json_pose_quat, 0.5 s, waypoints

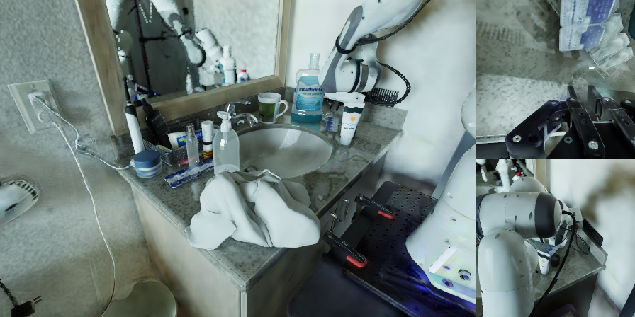R 490 -487 43, 33 -45 -83, 91 38 16, 23. Camera 85 544 382, 60 -62 -51, -72 -69 0
{"arm": {"position": [0.490, -0.487, 0.043], "rotation": [0.277, 0.550, 0.782, -0.095], "gripper": 0.023}}

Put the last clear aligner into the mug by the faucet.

{"arm": {"position": [0.500, -0.495, 0.042], "rotation": [0.282, 0.554, 0.778, -0.091], "gripper": 0.024}}
